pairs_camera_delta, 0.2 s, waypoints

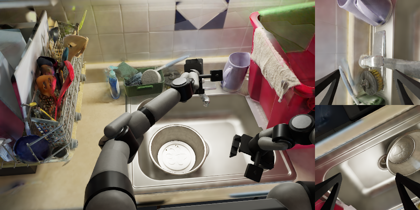R 293 185 864, -17 58 80, -92 -38 8, 89. L 168 -118 1047, 38 -14 92, 7 99 12, 89. Camera 903, 0 -64 -77

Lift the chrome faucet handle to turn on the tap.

R: position x=+0 y=+0 z=+0 rotation rx=+0.0 ry=-0.1 rz=-0.1 | L: position x=+22 y=-5 z=+34 rotation rx=-0.3 ry=+0.7 rz=+0.5
